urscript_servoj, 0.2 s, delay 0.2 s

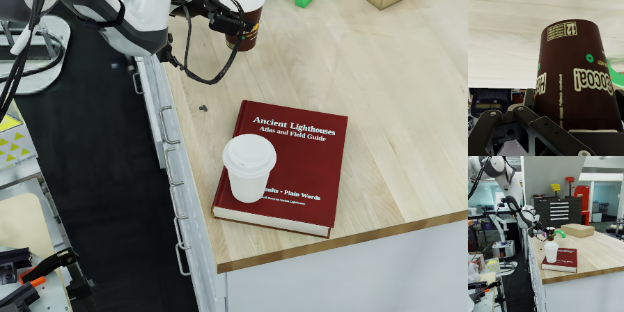R joints 37 28 5 -110 -101 143 129, 609 420 109, 84 -3 -54, 3 100 0, 83. Camera 200 -456 871, 26 57 -78, 91 -41 0
servoj([0.6385, 0.4849, 0.0884, -1.9125, -1.7685, 2.4910, 2.2436])
rq_move(16)

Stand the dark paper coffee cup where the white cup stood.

servoj([0.6344, 0.4979, 0.0882, -1.9007, -1.7730, 2.4991, 2.2390])
rq_move(17)
